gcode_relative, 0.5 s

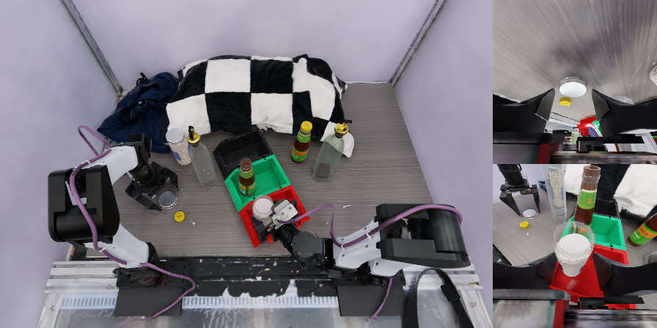R 159 -20 91, 80 58 -13, 59 -80 6, 74. L 236 300 21, -1 0 -100, 84 -54 -1, 82. Camera -114 15 854, 49 2 -87, -1 -100 -3

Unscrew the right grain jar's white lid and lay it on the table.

T1 G91 G1 X-23.4 Y-23.4 Z15.8 A-2.7 B-0.1 C-1.0 S74.4
T2 G91 G1 X-7.7 Y-0.7 Z41.1 A-0.3 B1.9 C0.1 S82.7
